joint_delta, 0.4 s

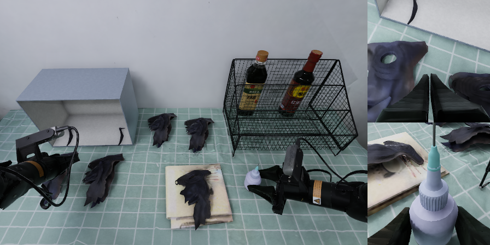R joints -15 107 -22 -75 -60 5, 282 -170 55, 45 75 -48, 87 -50 3, 43. L joints 17 91 -28 44 -15 -52, 338 374 73, 67 7 -74, 29 -94 17, 0. Camera 26 38 561, 69 -2 -72, -2 -100 1

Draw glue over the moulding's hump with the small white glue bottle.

R474621476474420401494 L555581390676544388500
